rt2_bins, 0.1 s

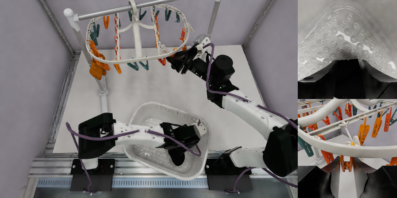R 370 -56 346, 60 78 18, 79 -61 -1, 18. L 103 -107 44, 27 -44 -86, -87 -50 -1, 40. Camera -113 10 856, 49 4 -87, 0 -100 -4

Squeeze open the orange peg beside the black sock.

0 128 128 128 128 128 128 255 131 132 138 123 125 131 196
